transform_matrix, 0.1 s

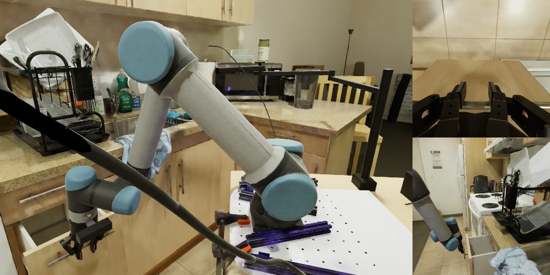R 584 65 -220, 17 -13 -98, 60 80 0, 33. Camera 150 680 370, 8 -95 -31, -100 -9 0
matrix: -0.782 0.598 0.174 0.584 0.583 0.801 -0.134 0.065 -0.220 -0.003 -0.975 -0.220; gripper: 0.033

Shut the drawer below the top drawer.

matrix: -0.774 0.606 0.186 0.630 0.588 0.796 -0.148 0.030 -0.238 -0.006 -0.971 -0.217
